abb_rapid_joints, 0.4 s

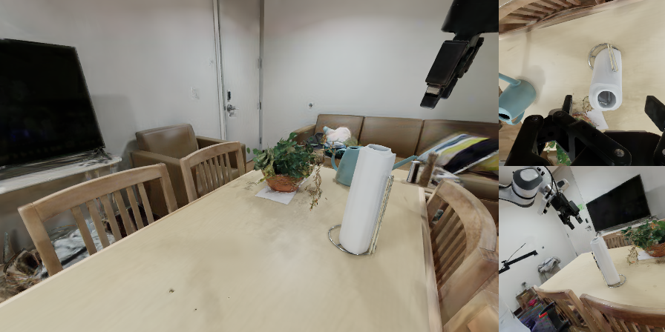R joints -2 -22 3 -139 -9 127 1, 471 -22 393, 17 -15 -97, -2 99 -16, 84. Camera 358 506 424, 75 -55 -36, -60 -80 -1
MoveAbsJ [-2.3,-22.3,3.1,-139.3,-9.4,127.2,1.0], vmax, fine, tool0;
g_MoveTo 83.8;

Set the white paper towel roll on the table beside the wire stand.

MoveAbsJ [-0.9,-18.9,-0.6,-149.3,-1.4,153.3,-2.4], vmax, fine, tool0;
